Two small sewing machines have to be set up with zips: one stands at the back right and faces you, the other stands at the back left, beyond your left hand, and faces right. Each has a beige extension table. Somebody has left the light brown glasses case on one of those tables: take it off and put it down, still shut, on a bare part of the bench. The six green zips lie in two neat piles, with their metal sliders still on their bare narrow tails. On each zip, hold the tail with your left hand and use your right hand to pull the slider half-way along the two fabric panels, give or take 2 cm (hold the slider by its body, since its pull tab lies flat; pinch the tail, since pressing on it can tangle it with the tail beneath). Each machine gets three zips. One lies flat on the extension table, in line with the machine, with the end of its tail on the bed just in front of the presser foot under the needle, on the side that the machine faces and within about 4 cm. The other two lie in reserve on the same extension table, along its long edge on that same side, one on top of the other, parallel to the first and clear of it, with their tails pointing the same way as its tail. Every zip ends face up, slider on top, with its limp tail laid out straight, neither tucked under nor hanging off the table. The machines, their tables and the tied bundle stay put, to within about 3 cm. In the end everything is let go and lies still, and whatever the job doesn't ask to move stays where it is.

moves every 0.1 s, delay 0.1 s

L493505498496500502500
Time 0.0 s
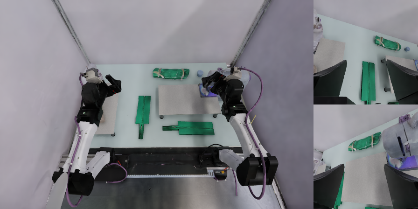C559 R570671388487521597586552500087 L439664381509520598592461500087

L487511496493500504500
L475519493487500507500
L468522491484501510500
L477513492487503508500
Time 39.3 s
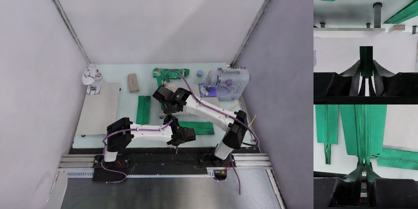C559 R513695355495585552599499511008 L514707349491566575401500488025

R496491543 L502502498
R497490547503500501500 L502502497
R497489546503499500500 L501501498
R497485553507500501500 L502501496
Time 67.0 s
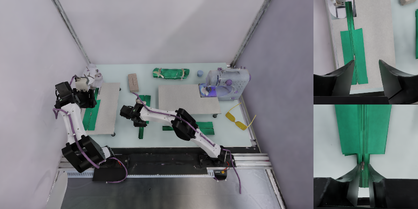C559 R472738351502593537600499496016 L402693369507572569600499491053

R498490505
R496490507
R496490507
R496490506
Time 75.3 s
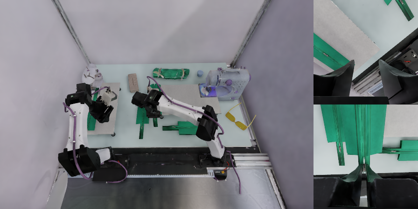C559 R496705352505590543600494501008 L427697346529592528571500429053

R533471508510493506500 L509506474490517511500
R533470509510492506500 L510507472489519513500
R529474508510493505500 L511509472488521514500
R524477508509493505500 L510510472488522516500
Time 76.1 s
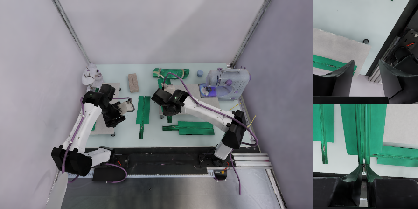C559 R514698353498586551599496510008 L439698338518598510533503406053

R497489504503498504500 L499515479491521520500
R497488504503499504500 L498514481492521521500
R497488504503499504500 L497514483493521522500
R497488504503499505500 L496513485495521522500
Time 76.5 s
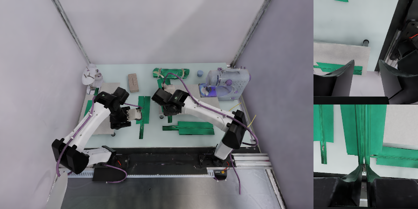C559 R514698353498586551599496511008 L445700336507600505509504400053

R497489504503499505500 L495513487496522522500
R497490503503499504500 L495512489498522522500
R497494502502499502500 L497510491499522522500
R497500500 L498510493501522522500
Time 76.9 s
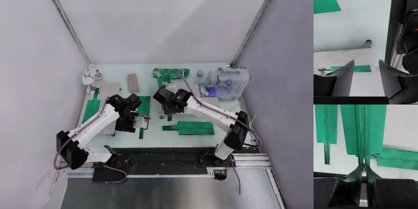C559 R514695354495584554599499511008 L450703334495600504485503401053

R497502500 L500508495502523522500
R498502500 L502508497504523521500
R499502500 L504506499506523521500
R499502500 L506506501507523520500
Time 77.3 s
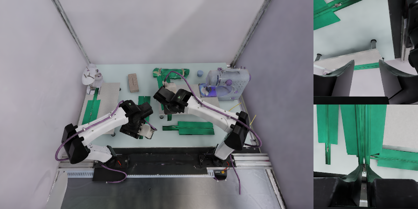C559 R514695354494584554599500511008 L457705332484598509461502408053

R499502500 L509504503508523520500
R499502501 L511503505509523520500
R500502501 L515501507511523519500
R500502501 L519497509513523517500
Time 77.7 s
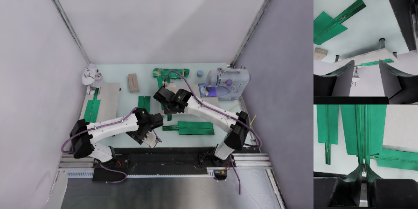C559 R514695354494584554599500511008 L464708331475595520440501420053

L525494511514524515500
L529491513515524514500
L533490514516525513500
L535489515517525513500
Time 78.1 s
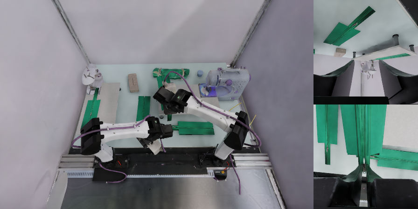C559 R514695355495584554599499511008 L475709331472590535423501436053

L523489514514518511500
L525488515514517511500
L527487516515517510500
L526487514514517510500
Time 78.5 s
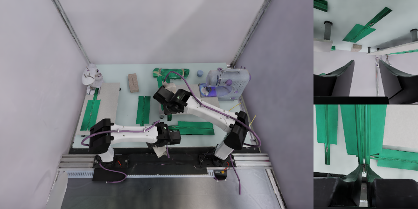C559 R514695355495584554599499511008 L486709333475584548413502451053

L531487514515518510500
L533486514515518509500
L534485515515517509500
L533486515515516508500
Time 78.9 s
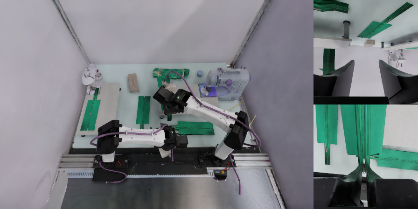C559 R514695355495584554599499511008 L497708335481579558406503466053

L528486514514514508500
L524486513513513508500
L519486512512511508500
L514487511511509508500
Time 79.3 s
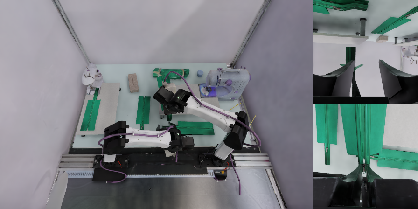C559 R514695355495584554599499511008 L508707337488575565403504477053

L510488510511507507500
L507489509510506507500
L506490508510505507500
L506489508509505507500
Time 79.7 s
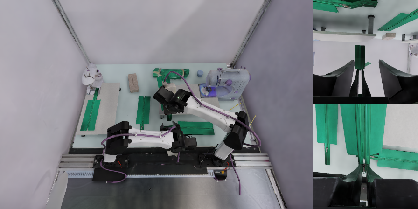C559 R514695355495584554599499511008 L512706338491572568401504483053

L503490508509504506500
L502490508508504506500
L502490507509504506500
L500490507508503506500
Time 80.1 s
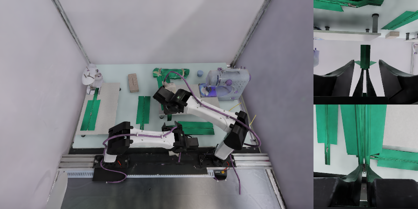C559 R514695355495584554599499511008 L515706338493571570401504486053

L498491507508502506500
L496491507507501506500
L495491506507501506500
L495491506507501506500
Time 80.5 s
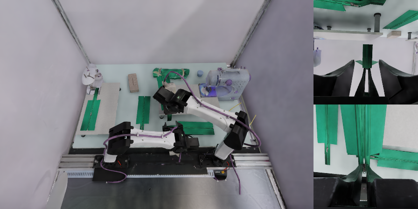C559 R514695355495584554599499511008 L516706338494571570401504487053

L494492506507501507500
L494493506507501506500
L494494504505501506500
L495495503504500504500
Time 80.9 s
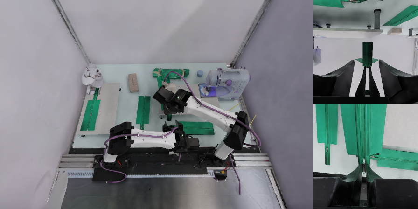C559 R514695355495584554599499511008 L516704339493568573401502488053

L496498501502500503500
L498499500
hold
hold
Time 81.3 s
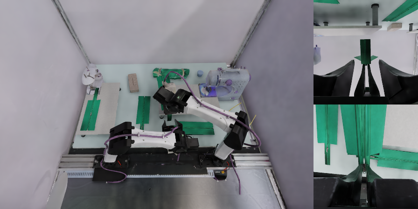C559 R514695355495584554599499511008 L515703340490565575401498489053

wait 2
L501503503
L501505507
L501508512
L501510517499499498500
L499511518
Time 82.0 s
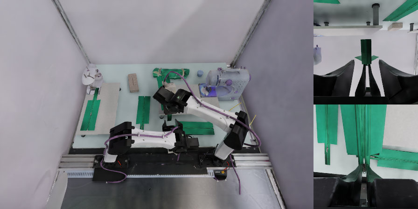C559 R514695355495584554599499511008 L515703341491565575401499489053

L498512516
L497513513
L497512512
L497511510
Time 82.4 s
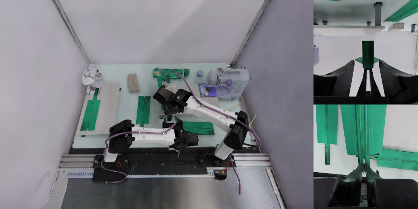C559 R514695355495584554599499511008 L516704345491565575401500488053

L496510511
L496509511
L495509510
L495508508
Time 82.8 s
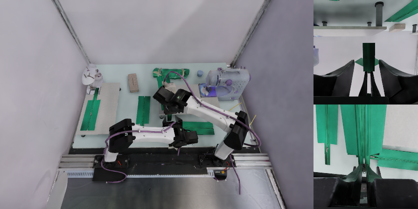C559 R514695355495584554599499511008 L516705347491565575401500488053

L496507506
L496506504
L495506504
L495506504
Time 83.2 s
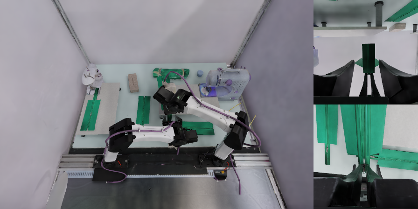C559 R514695355495584554599499511008 L516706348491565575401499489053

L495506503
L496505503
L498502501
hold
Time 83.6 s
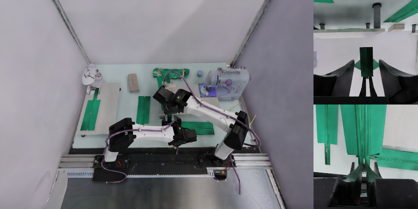C559 R514695355495584554599499511008 L514707349490565575401498488053

hold
hold
L499499499499500499460
L499498499499500499460
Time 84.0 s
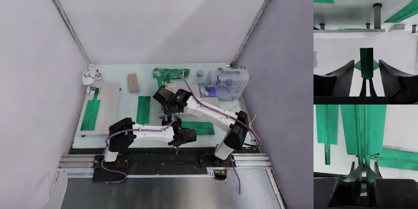C559 R514695355495584554599499511008 L514708349490565575401498488049

L499498499499500499470
L500497499499500499489
L500498499500499499489
L500498500500499499489
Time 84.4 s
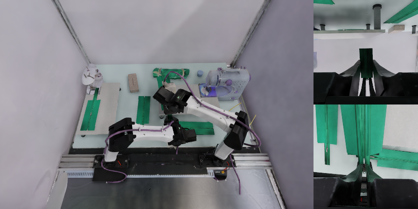C559 R514695355495584554599499511008 L514708349490566575401498488024

R499498506 L500498500
R498497513 L501498500
R496495524 L501498500
R495494535
R494493543 L502500498
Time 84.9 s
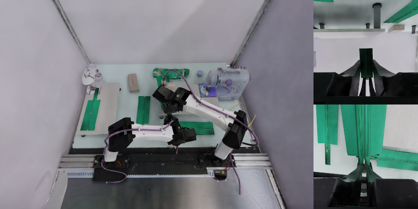C559 R513694356495585552599498512008 L514707350490566575401499487025

R495491549 L503500497
R496489553504502501500 L504501495
R496488559507502502500 L504502493
R496487562509502502500 L505503492
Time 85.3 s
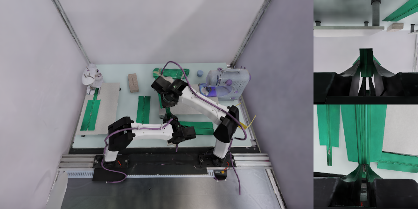C559 R512694363495589546599499514008 L513706352488564576401499485025

R497486562511503502500 L505504490498502499490
R497485556512502502500 L505507489496503500490
R498483559514503503500 L506507487496503500490
R498483561517504504500 L506509485495504501490
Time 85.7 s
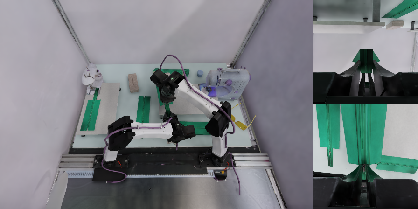C559 R510694368496592539599498515008 L512705354488562578401501483024

R498482563518504504500 L507509484495504501490
R498481565520505504500 L507510483494504501490
R498481567521505504500 L507510482494505501490
R499480569523505505500 L508511481493505501490
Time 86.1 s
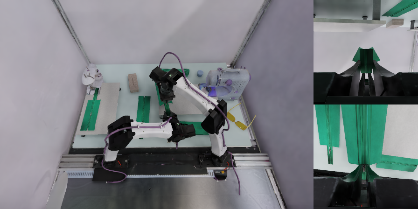C559 R510694369496594534599498517008 L512704355487561578402502483024

R499480571524506505500 L508512480493505501490
R499480570525506506500 L508512479493505502490
R499480569525506506500 L508512479493505502490
R500483557521506504500 L507512481493505502490
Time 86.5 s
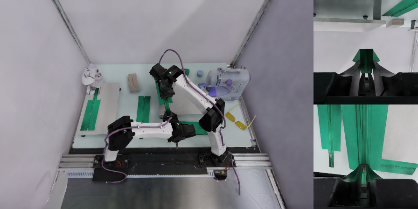C559 R510693376495592539599499515008 L513704354488561578401502484024

R498487539515503502500 L503510488494503501490
R495492526510501501500 L500508494496501501490
R495497517506500501500 L499505498497500501490
R496499512504500501500 L499503500
